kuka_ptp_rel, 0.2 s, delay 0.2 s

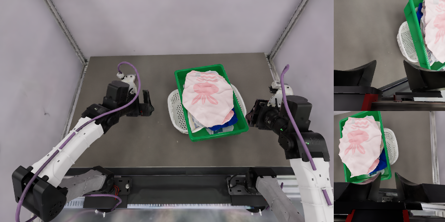R joints 0 39 52 -49 -4 7, 219 -288 229, 79 7 -61, -2 -99 -15, 45. L joints -26 66 54 -29 1 -21, 287 149 187, 67 -35 -66, -20 -94 29, 87. Camera -110 18 860, 49 3 -87, 0 -100 -4

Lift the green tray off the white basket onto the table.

R: PTP_REL {A1 -5.24, A2 0.45, A3 0.40, A4 -2.53, A5 -4.74, A6 -4.30}
R: GRIP(33.8)
